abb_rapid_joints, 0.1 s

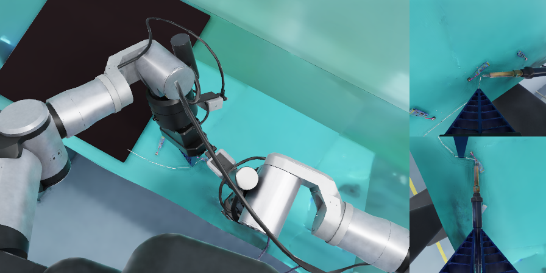R joints -56 -40 65 -117 -53 84 -70, 280 -54 67, 9 18 -98, 89 -45 0, 11. L joints -58 31 -54 -61 88 83 85, 318 72 23, -35 -35 -87, -37 -81 47, 1. Camera 147 -11 1113, 21 7 -98, 31 -95 0
T_ROB_R: MoveAbsJ [-55.6,-40.4,65.2,-117.0,-53.0,83.9,-69.6], vmax, fine, tool0;
T_ROB_R: g_MoveTo 10.6;
T_ROB_L: MoveAbsJ [-57.5,31.5,-54.5,-60.9,87.8,82.7,85.0], vmax, fine, tool0;
T_ROB_L: g_MoveTo 1.0;

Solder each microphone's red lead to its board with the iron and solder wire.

T_ROB_R: MoveAbsJ [-53.4,-46.9,64.0,-123.9,-53.6,83.8,-69.1], vmax, fine, tool0;
T_ROB_R: g_MoveTo 0.0;
T_ROB_L: MoveAbsJ [-54.9,33.9,-55.0,-73.1,86.7,81.9,76.3], vmax, fine, tool0;
T_ROB_L: g_MoveTo 0.0;
